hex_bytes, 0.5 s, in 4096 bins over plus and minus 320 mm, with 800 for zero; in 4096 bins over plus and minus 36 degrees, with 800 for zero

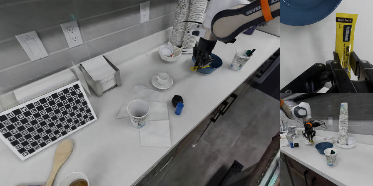R 312 475 627, 1 100 1, 37 1 -93, 22. Camera 581, 0 74 67, 100 -1 0

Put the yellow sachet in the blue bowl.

7FF801801800800800C24
